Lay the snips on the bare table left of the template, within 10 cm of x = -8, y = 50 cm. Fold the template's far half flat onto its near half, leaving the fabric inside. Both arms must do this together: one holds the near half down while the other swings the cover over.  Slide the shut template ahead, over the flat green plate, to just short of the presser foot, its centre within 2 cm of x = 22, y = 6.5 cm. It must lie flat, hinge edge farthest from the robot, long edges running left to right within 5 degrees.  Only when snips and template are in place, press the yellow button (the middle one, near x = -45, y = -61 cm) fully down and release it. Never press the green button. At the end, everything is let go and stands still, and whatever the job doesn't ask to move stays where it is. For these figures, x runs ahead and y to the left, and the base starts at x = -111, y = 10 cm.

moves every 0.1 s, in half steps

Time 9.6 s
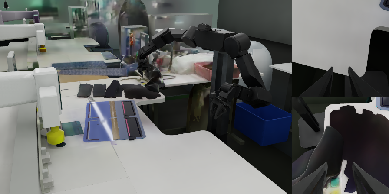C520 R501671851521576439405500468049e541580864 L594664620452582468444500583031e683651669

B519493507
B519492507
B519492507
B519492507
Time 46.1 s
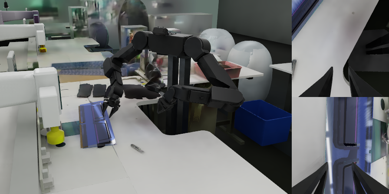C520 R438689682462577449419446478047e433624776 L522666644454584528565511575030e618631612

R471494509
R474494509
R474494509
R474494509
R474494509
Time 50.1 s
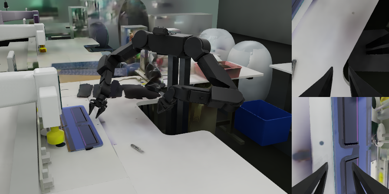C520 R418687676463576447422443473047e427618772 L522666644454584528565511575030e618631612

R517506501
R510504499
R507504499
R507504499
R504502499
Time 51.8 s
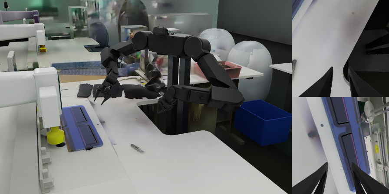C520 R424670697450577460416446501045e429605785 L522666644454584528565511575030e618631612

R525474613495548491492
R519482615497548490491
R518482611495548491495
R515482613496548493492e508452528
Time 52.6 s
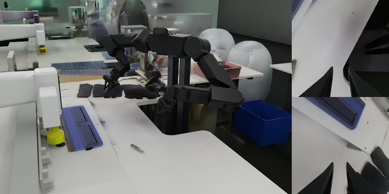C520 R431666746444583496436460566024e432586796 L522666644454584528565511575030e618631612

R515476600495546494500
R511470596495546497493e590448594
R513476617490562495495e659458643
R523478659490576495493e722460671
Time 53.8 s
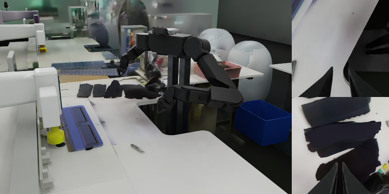C520 R451659812471591531529477593009e517574827 L521666644454584528566511575030e618631611

R551502630494558505500e629548468
R567506633494560508490e634566459
R573512630493564514490
R586514627494562508500
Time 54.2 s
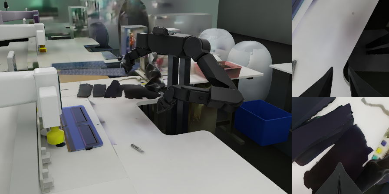C520 R463660835480591536561483577000e538582820 L521666644454584528566511575030e618631611

R586512624495558510500e583560452
R595518619492558512500e579574448
R600524617492562515500
R605522618494560511500
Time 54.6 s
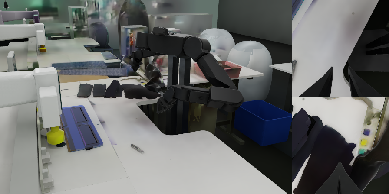C520 R479662856487592537585491552000e550591813 L521666644454584528566511575030e618631611

R600520620495558510500
R596540605494554511500e512560477
R590554592492548509500e501566483
R565582560494536508500
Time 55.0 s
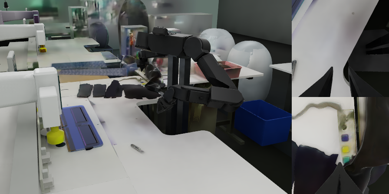C520 R494668876492592539597497525000e551599810 L521666644454584528566511575030e618631611

R545596537495522504500
R519586516494512502500
R505572506496508501500
R493538504
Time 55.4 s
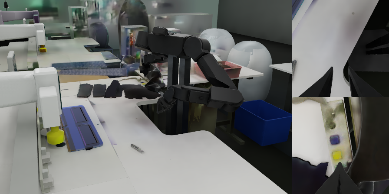C520 R499681879494592538598499518000e549606809 L521666644454584528566511575030e618631611

R493520498
R496510498
R496510498
R496510498
R496510498
R494508500
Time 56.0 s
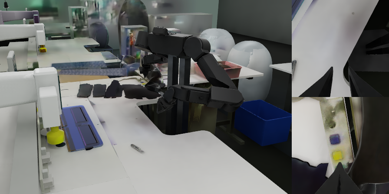C520 R499682879494592538598499517000e548607809 L521666644454584528566511575030e618631611

R494506500
hold
hold
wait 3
R497514503498500501500
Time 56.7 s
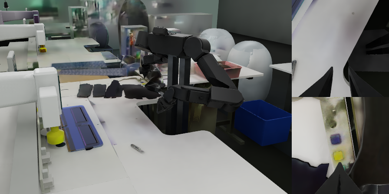C520 R498683879494592538598499517000e547608809 L521666644454584528566511575030e618631611

R492526507
R491540508
R491544505497498500500
R498542501
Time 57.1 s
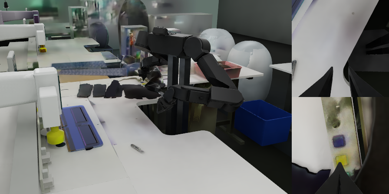C520 R496690881492593537598501519000e543612810 L521666644454584528566511575030e618631611

R507538502
R506530500
R504526499
R500520500
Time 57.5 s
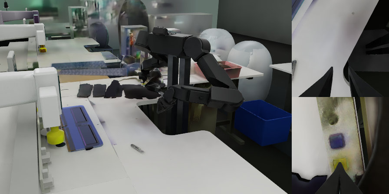C520 R496695881493593536598501518000e541614810 L521666644454584528566511575030e618631611

R500520500
R502514499
R502514499
R502514499
R502514499
R500514497
R500514497
R502514499
R500514497
R500514497
R500514497
R500514497
R500514497
R500514497
R500500497
R502486499
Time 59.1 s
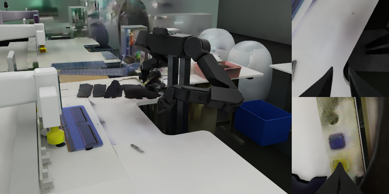C520 R496696881493593536598500518000e541614810 L521666644454584528566511575030e618631611

R500464497
R502442496
R503420495
R512410492
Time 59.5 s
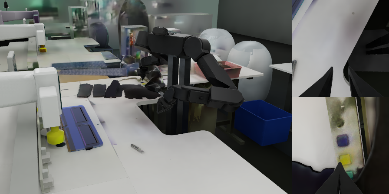C520 R493686879493593536598500519000e543610811 L521666644454584528566511575030e618631611

R521430487
R518450490
R512474492
R513484497
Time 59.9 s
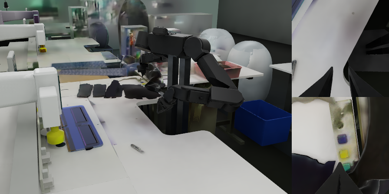C520 R494679878493593536598500520000e547606811 L521666644454584528566511575030e618631611

R519492497
R520492499
R520492499
R520492499
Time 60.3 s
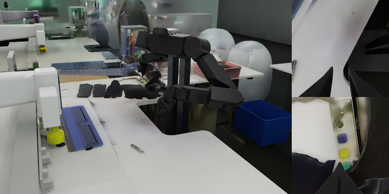C520 R494678878493593536598500519000e547606810 L521666644454584528566511575030e618631611

R517494501
R507496502
hold
hold
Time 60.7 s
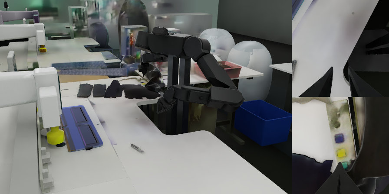C520 R496678878493593536598500519000e548605810 L521666644454584528566511575030e618631611

hold
hold
hold
hold
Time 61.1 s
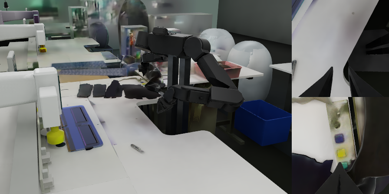C520 R496678878493593536598500519000e548605810 L521666644454584528566511575030e618631611

hold
hold
hold
hold
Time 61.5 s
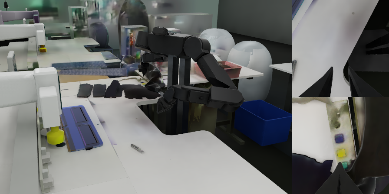C520 R496678878493593536598500519000e548605810 L521666644454584528566511575030e618631611

hold
hold
hold
hold
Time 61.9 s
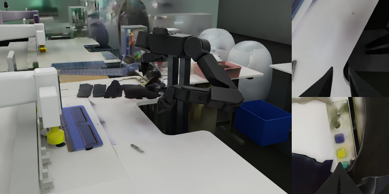C520 R496678878493593536598500519000e548605810 L521666644454584528566511575030e618631611

done
